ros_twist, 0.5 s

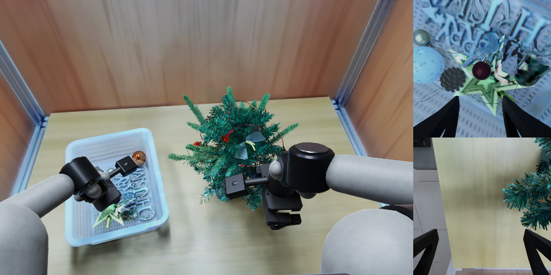R 294 -171 258, -2 1 -100, 100 2 -2, 89. L 418 242 96, 28 0 -96, -74 -64 -21, 44. Camera -17 -12 882, 63 -3 -78, -3 -100 1

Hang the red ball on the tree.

right_twist: {linear: {x: 0.000, y: 0.000, z: 0.000}, angular: {x: 0.00, y: 0.00, z: 0.00}}
right_gripper: {position: 0.089}
left_twist: {linear: {x: 0.002, y: 0.001, z: -0.006}, angular: {x: 0.00, y: 0.00, z: 0.00}}
left_gripper: {position: 0.045}
